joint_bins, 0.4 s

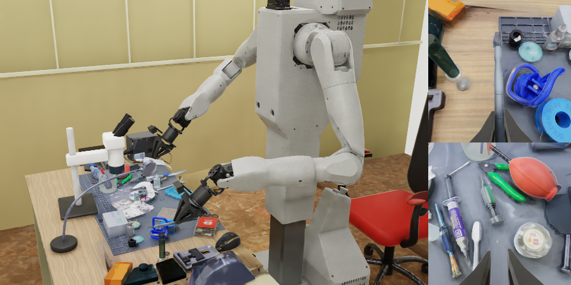R joints 0 -61 35 108 -72 -20 -27, 513 -320 95, 69 12 -72, 11 -99 -6, 16. L joints -2 26 -16 -98 41 37 -23, 599 256 83, 75 -1 -66, 1 -100 3, 9. Torso joints -240. Camera 1054 1679 908, -36 -87 -34, -92 38 0

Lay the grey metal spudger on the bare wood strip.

164 113 117 148 133 148 119 91 135 132 116 153 119 111 144 7 128
